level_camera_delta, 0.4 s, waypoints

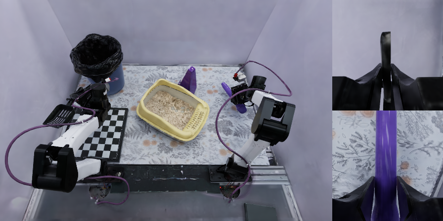R 415 812 609, -18 71 68, 93 -9 35, 34. L -411 651 491, -76 21 62, 22 97 -5, 12. Camera 887, 1 84 54, 100 -2 0

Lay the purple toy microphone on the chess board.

R500500500500500500466 L445621458497465493488
